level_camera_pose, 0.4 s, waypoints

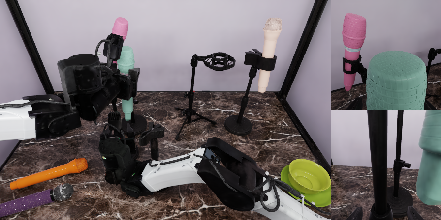R -157 514 527, -11 1 99, 99 0 11, 55. L -111 299 529, 28 8 96, 95 7 -29, 66. Camera 648, -1 64 77, 100 1 0
R461629382489501599599500511055 L472575382528508596595507471066

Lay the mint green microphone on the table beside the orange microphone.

R460631383487503599599498513000 L473576382529509595595507470010
